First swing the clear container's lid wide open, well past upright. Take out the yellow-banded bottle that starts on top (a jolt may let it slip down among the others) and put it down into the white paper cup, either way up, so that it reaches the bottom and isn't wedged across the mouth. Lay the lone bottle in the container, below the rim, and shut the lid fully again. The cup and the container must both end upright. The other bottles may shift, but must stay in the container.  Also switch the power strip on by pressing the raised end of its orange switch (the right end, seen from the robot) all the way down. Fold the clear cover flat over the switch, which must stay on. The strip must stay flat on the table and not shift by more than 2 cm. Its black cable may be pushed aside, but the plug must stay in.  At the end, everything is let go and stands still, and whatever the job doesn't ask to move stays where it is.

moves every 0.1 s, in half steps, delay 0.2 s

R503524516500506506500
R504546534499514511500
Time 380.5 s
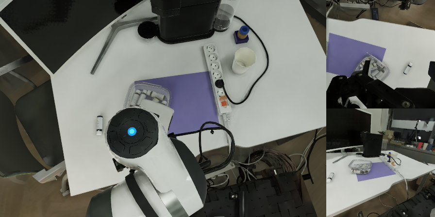C573 R489679275501600504408503461088e557616173

R505568551497520518500
R505578559496524520500
R505582563496524522500
R501558546497518518500
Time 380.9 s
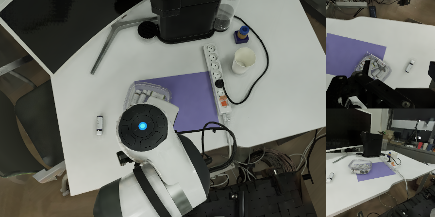C573 R490685279497600504406499465088e556616174

R501556544497518518500
R500558548498520520500
R502566556498524521500
R503554545498518515500
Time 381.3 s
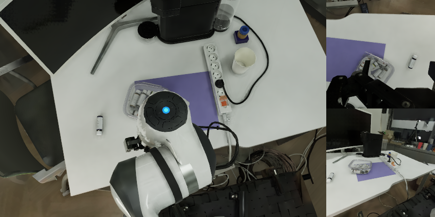C573 R491695286490599503404491474088e554613179

R504558547498518515500
R504560553499518517500
R503568560498522521500
R506554548499516517500
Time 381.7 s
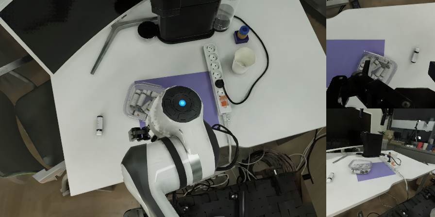C573 R492704292483598504403483484088e552610184

R507558550499516517500
R506562555499516517500
R506570561498520520500
R506556548498514515500
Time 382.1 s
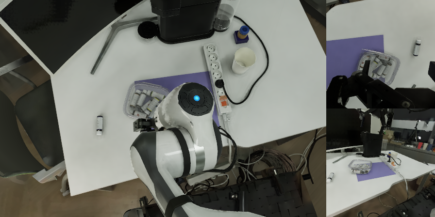C573 R493713299475597505403475494088e550607192

R505560551498514515500
R502564556499516517500
R502570562499520519500
R500556550500514515500
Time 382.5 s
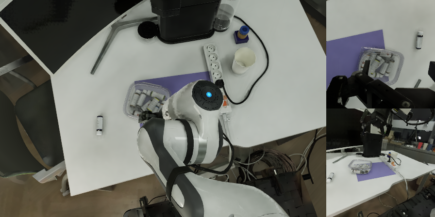C573 R494722306468595506405468503088e547605203

R502560554500514515500
R498556557500516515500
R498554561501516516500
R499550559500514513500
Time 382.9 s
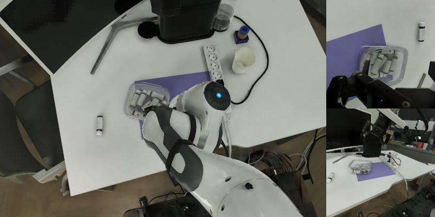C573 R495732311461592508409461511088e545604214

R499538551500510508500
R495530547502508508500
R494524543502506508500
R495520539504506507500
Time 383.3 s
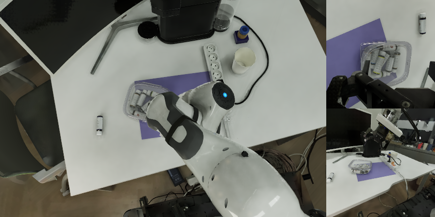C573 R496739316456589510412455519088e542605224

R498518536504506505500
R498516534504506505500
R497516532504506505500
R499514532504506505500
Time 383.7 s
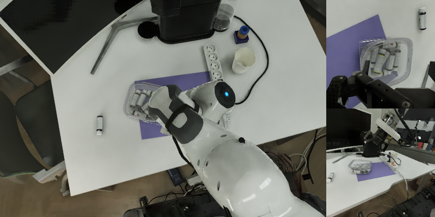C573 R496742319454588511415453521088e540606230

R499514532503506503500
R500510529
R499506525
R498502521
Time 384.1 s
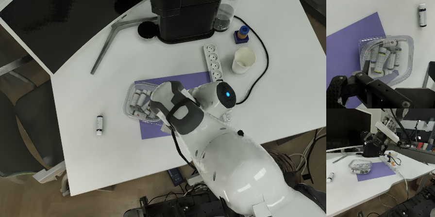C573 R496745321452587511416451524088e538606233

R498498520
R498498520
R499498519
R498498515
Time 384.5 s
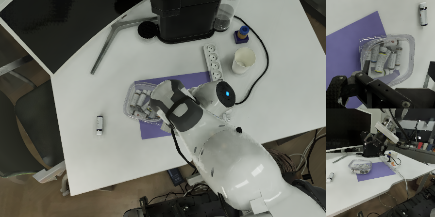C573 R496745322452587512416451524088e538607234

R499500511
R499500504
hold
hold
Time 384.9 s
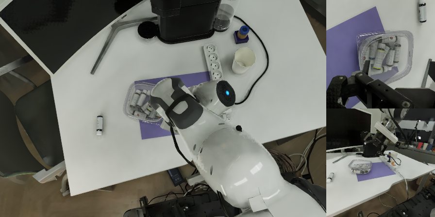C573 R496745324452587513417450524088e537607235

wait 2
R499524498502498506500
R498548499503498511500
R497578497503498518500
R495596497504498520500
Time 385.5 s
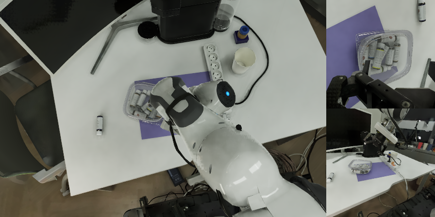C573 R495746324451586514417449523088e537607236

R494590502502496520500
R493582506501496518500
R493566512503498516500
R493550512502498514500
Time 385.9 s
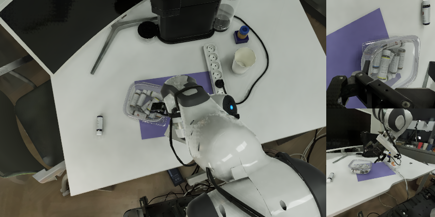C573 R495759322444581516422442522088e533611246

R491540511502498512500
R490530509501500510500
R490524507500500508500
R491514505500500506500
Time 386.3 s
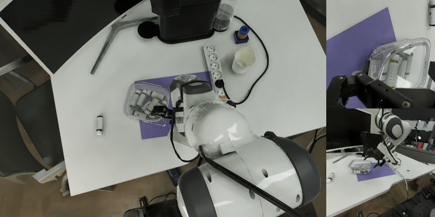C573 R495767322441579517424438520088e531616255

R491510505500500506500
R491510505500500506500
R490512503500500506500
R490514501500498506500
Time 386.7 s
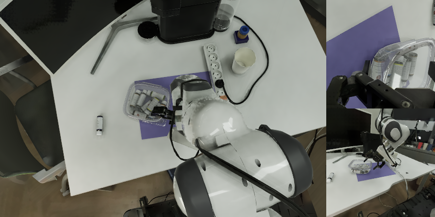C573 R494771323440578517424438520088e529618258

R490512501500498506500
R490506501500500506500
R490502501500500506500
R490496501500500506500
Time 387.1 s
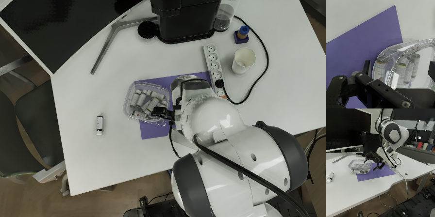C573 R494773323440578517424438520088e529620260

R490494501500500506500
R490494501498500507500
R489494499498500507500
R494494500
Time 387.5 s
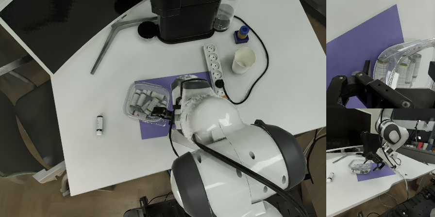C573 R494774323440578517424438520088e529620261

R498496499
hold
hold
hold
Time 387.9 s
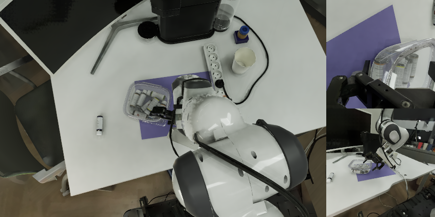C573 R493773324438577517426436520088e529620261

hold
hold
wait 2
R496494499
R490490501
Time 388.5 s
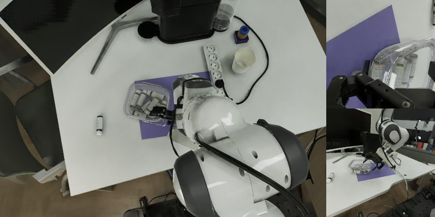C573 R493773324438576517426436520088e529620261

R484484503
R480478504
R480474504
R480470504
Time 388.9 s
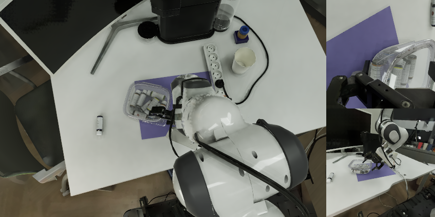C573 R492773324437576516427435521088e529620261

R487458504
R491446505
R497434509
R500424513
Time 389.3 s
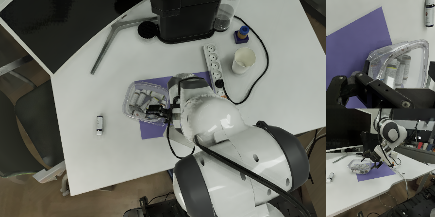C573 R489770324437576515427435521088e530619259

R505412524
R512406532
R518404545
R522404558
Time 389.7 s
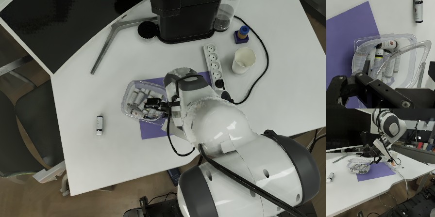C573 R488761328437576515427435520088e531616254

R521410571
R519416578
R519430582
R517444585
